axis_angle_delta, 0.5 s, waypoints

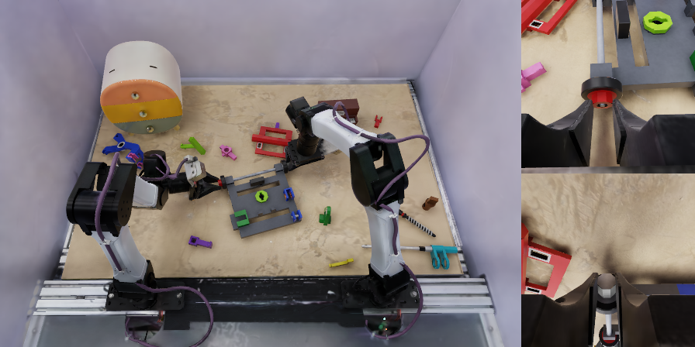R 388 -93 35, 7 1 -100, -96 -28 -6, 18. L 320 138 42, 27 -93 -24, -96 -26 -8, 21. Camera -162 13 966, 49 -1 -87, -1 -100 0

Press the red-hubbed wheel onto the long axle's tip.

right position: -0.6 2.2 -0.2; rotation: 0.93 0.14 0.35 6.5; gripper: 0.0
left position: 0.0 -0.4 0.1; rotation: -0.29 -0.74 -0.61 3.4; gripper: 0.0
